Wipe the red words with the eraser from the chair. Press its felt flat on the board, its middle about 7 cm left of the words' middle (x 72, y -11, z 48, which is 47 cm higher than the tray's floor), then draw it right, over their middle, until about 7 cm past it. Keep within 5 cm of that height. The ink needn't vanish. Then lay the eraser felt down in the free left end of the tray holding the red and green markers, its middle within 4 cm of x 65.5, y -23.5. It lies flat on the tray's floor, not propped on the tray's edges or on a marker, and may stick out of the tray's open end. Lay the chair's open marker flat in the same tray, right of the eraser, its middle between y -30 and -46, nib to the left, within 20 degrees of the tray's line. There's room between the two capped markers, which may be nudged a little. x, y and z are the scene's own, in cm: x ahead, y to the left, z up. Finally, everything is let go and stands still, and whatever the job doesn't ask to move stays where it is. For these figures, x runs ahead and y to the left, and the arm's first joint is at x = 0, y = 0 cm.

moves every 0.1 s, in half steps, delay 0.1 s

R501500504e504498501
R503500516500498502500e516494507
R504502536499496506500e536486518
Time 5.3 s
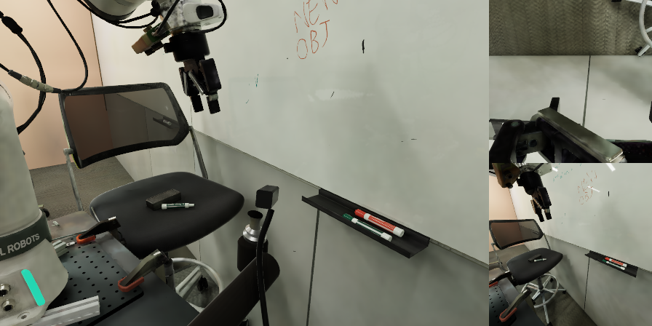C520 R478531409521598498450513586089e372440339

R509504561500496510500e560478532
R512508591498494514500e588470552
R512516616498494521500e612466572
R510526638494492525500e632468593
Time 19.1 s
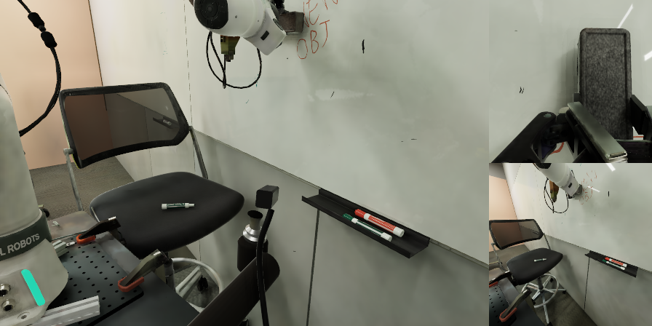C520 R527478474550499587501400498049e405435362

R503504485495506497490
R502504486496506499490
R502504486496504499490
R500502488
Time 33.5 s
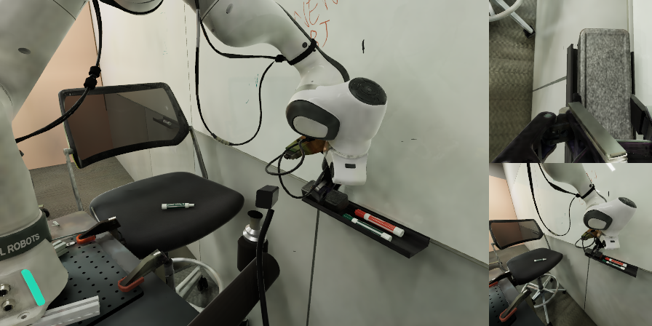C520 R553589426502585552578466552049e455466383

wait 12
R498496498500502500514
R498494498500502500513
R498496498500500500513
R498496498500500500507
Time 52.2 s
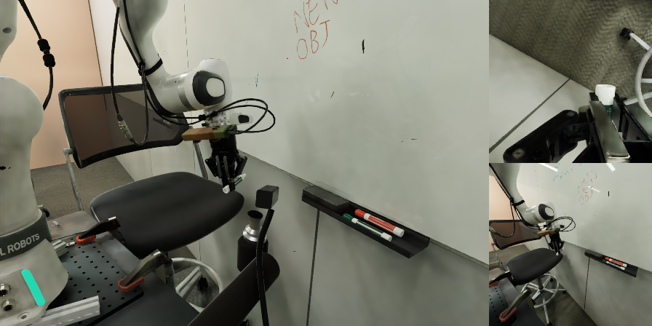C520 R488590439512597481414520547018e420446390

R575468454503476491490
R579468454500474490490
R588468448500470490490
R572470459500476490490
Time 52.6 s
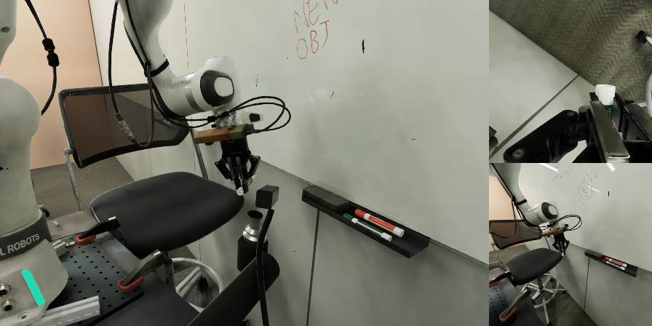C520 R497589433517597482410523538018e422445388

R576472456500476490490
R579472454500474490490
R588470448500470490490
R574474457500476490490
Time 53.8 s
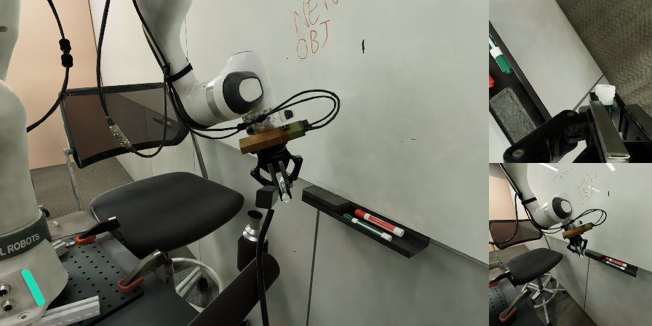C520 R525583412531594490405532502017e429446381

R594490459496476489490
R599490462496472489490
R609490459496468489490
R593492465498476490490
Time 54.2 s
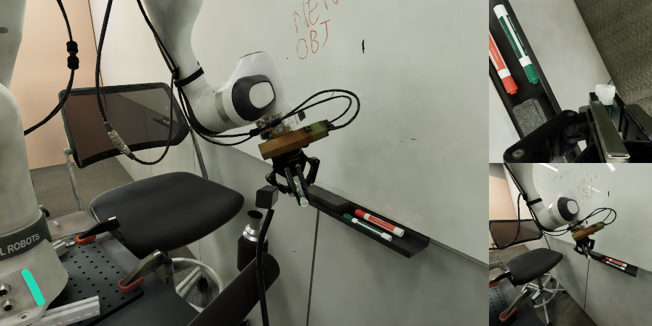C520 R535583406536593492407535490017e433447380

R595492463498476490490
R597494463498474490490
R607494459498472488490
R591494466498478490490
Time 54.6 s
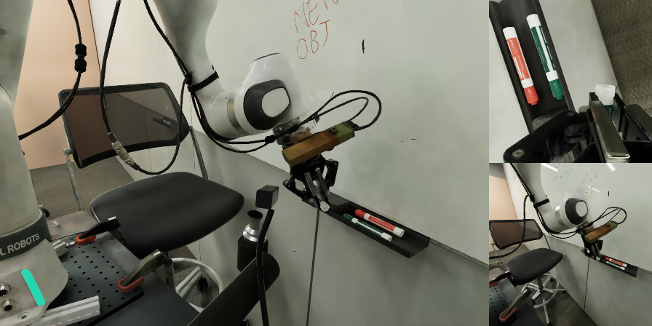C520 R545582400540592496410538478017e439449377

R595496463498478490490
R599498464498476490490
R609498461498472488490
R594498467498478490490
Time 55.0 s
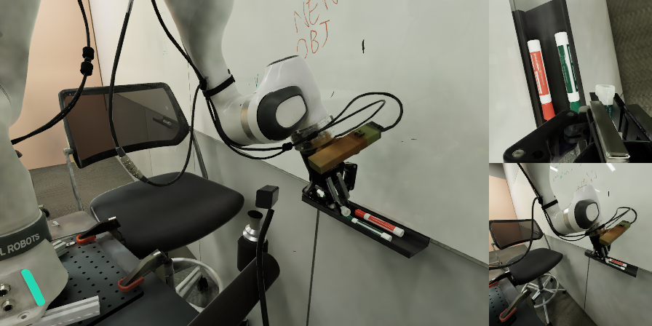C520 R555582394543591500415540467017e445452372

R599502462498478490490
R601504464500476490490
R608504465500474488490
R598504467500480490490
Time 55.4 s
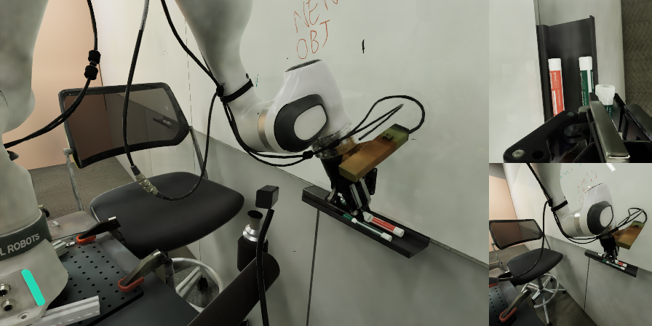C520 R565583389545589504420542456017e451456366

R590508470501488492490
R582512480501494494490
R575512487501496494490
R567510488
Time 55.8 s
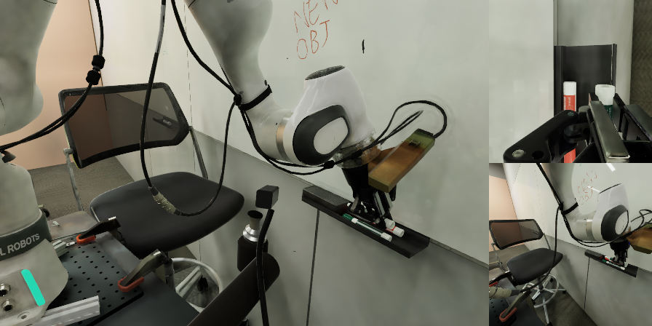C520 R574585384547588506425544451017e457462360

R561508487
R554504484
R550502483
R546502482
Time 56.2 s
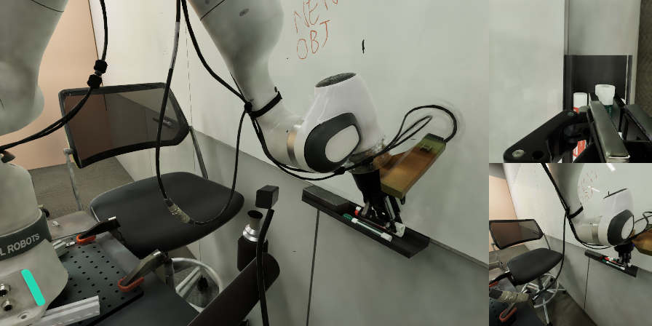C520 R579587384548587507426545450017e460465359

R544502482
R542502483
R536502484
R530500487
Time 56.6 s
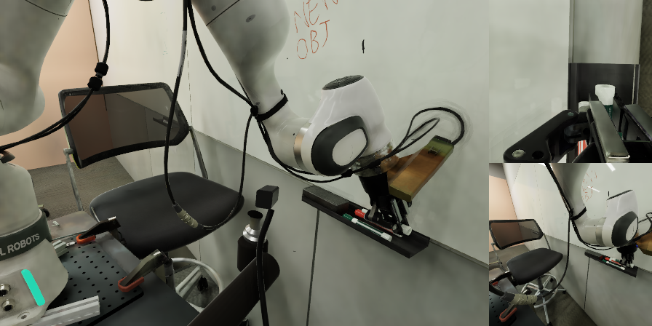C520 R582587383548587507426545450017e462468358

R526498487
R524496488
R522494488
R522494486
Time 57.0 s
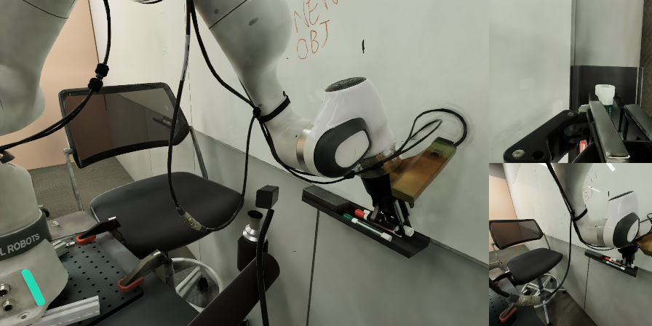C520 R584588383548587507426545450017e463469358

R518496489
R513498492
R506502497
hold
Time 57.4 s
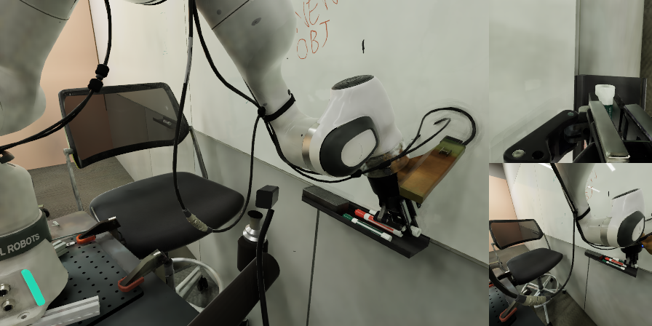C520 R586587381549587507426545450017e463469357

hold
hold
hold
hold
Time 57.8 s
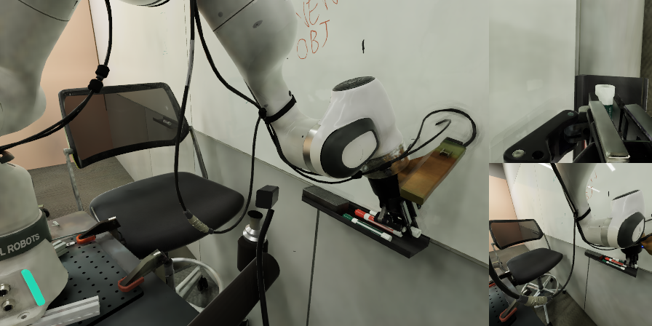C520 R586588381548587507426545450017e464470357

hold
R496506499498500502490
R494514499
R494518499497500505490
R494516501
R496518501
R500518502
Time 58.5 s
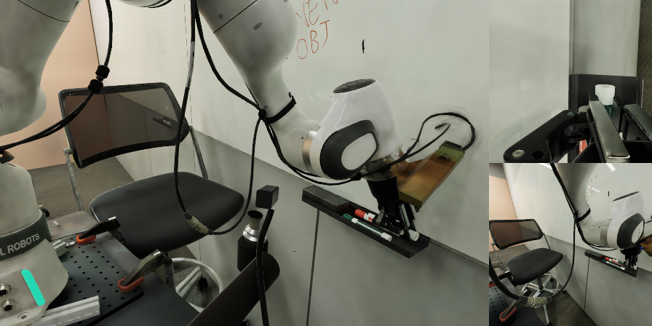C520 R585590381547588507425544450017e464470357

R500518502498500502490
R502516502
R504516501
R504510501
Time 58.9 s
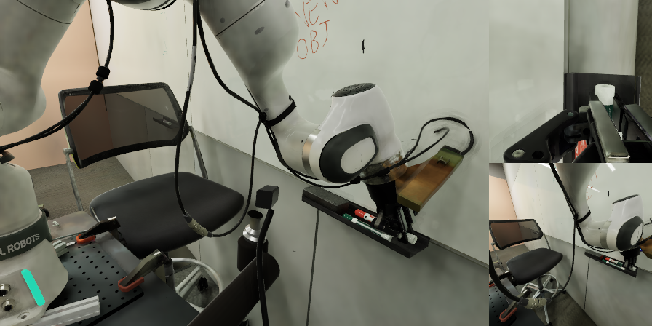C520 R585592381546589507424543450017e464471357

R504508501
R504504501
R504502501
hold
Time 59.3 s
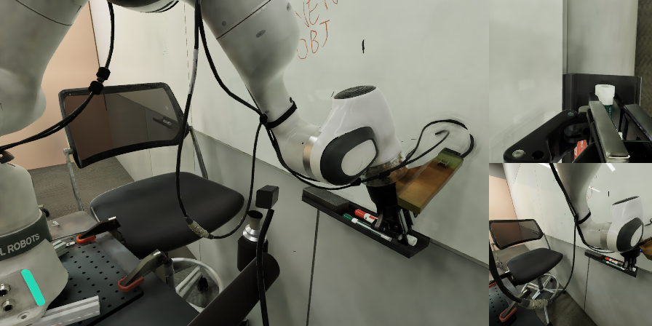C520 R585592381546589507424543450017e465472357

hold
hold
hold
hold
hold
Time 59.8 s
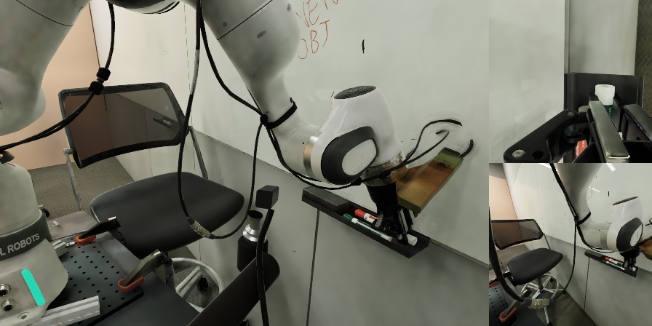C520 R585593382546589506425542450017e465472357

hold
hold
hold
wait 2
R498498500500500500515
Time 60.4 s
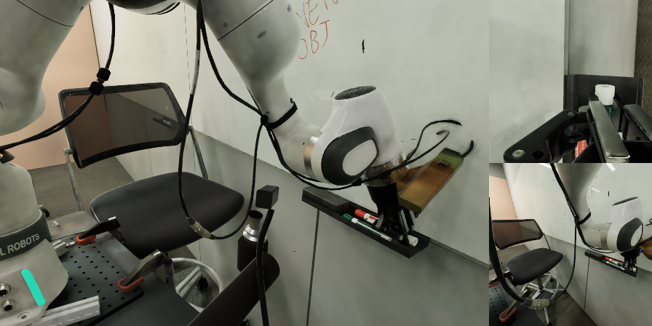C520 R585593381546589506425542450017e465472358

R498494500500500500515
R496488499500500500515
R494482499500500500507
R484456493
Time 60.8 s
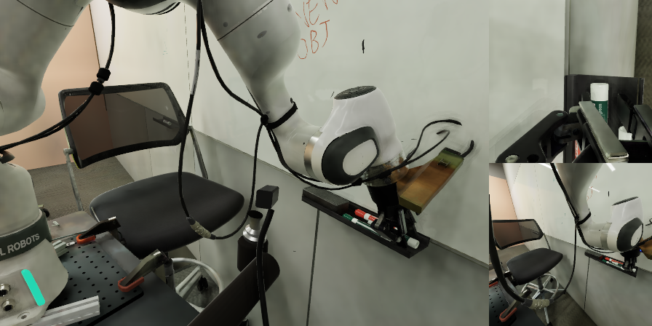C520 R586593381546589506425542450032e465472358

R476430488
R457398477
R437374466
R420376459
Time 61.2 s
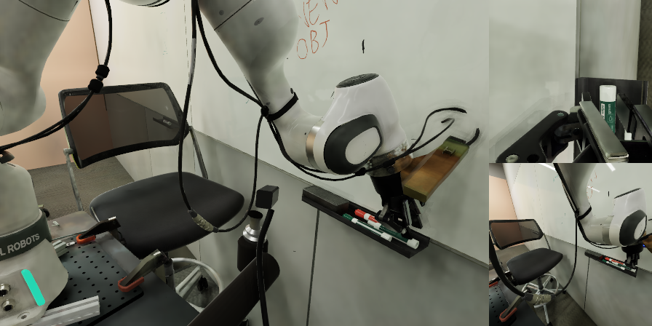C520 R586585380547588506425544450032e462468357

R407388455
R417426468
R432460481
R448486493
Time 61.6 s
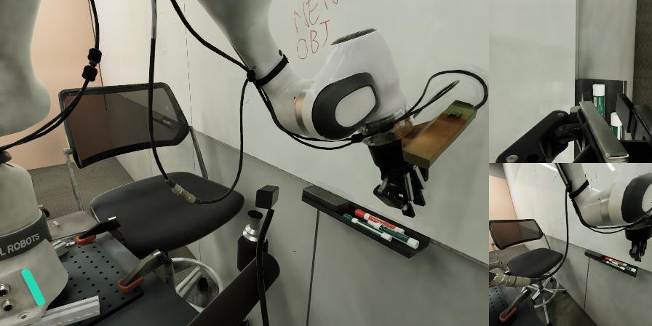C520 R581570375547588505425544451032e453458353

R462498501
R470498501
R477494498
R485490497
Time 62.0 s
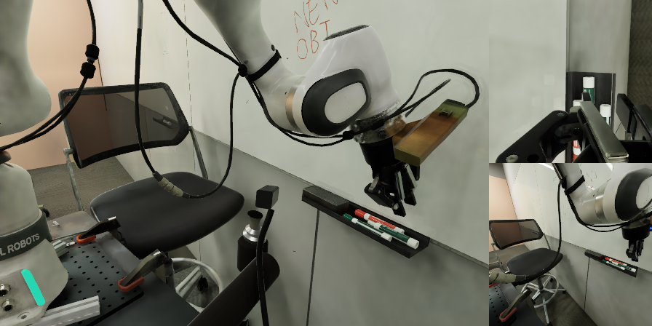C520 R576570375546589506424542450032e451455352

R493490495
R498492498
hold
R505502503
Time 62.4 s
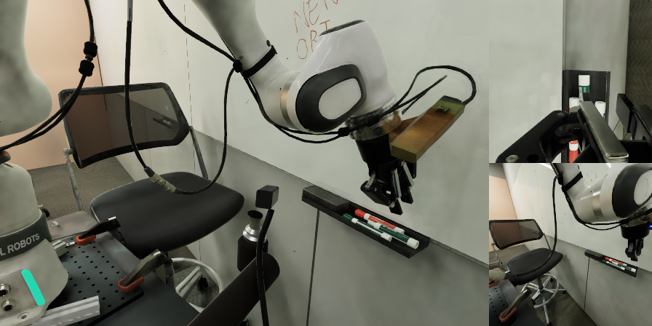C520 R574568374545589506424542450032e449454352

R505504503
R506504501
R506504501
R506504501
R506504501
R506504501
R506504501
R504504501
R504504501
R504502501
R504502501
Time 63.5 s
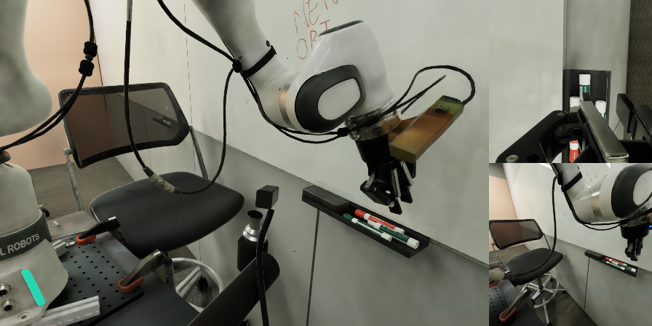C520 R574569374546589506425542450032e449454352

R504500499
R504498499
R504498499
R504498499
R504498499
hold
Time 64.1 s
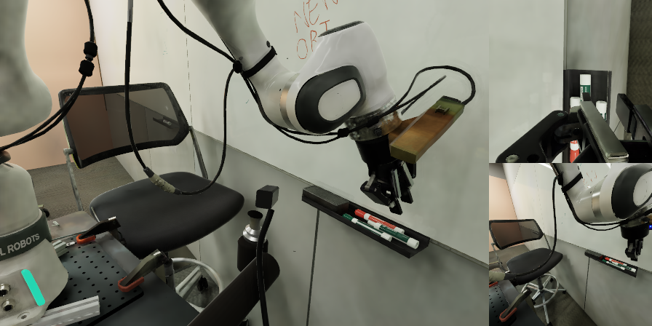C520 R575569374546589506425543450032e449454352

hold
hold
hold
hold
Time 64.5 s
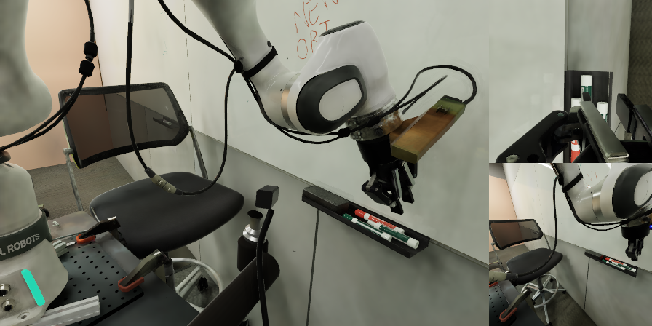C520 R575569374546589506425543450032e449454352

hold
hold
hold
hold
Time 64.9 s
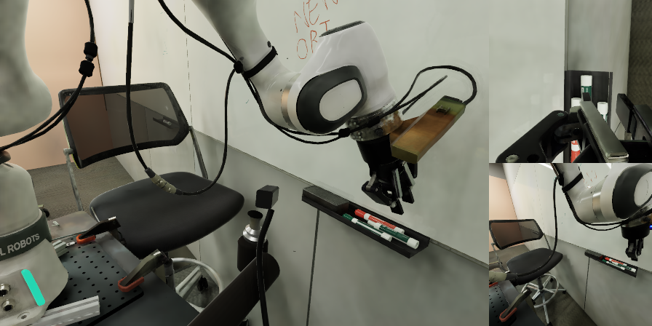C520 R575569374546589506425543450032e449454352

hold
hold
hold
hold
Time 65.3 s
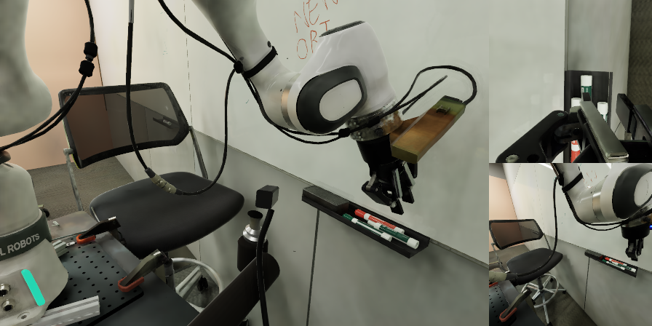C520 R575569374546589506425543450032e449454352

hold
hold
hold
hold
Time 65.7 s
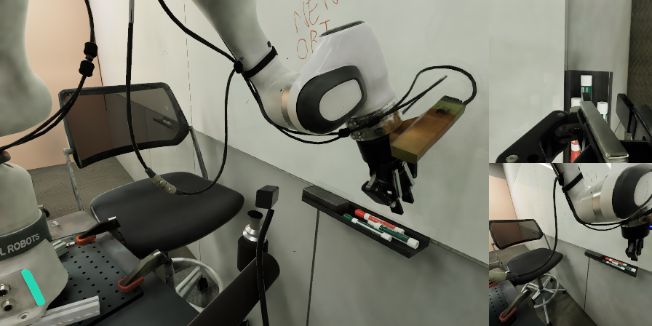C520 R575569374546589506425543450032e449454352

done
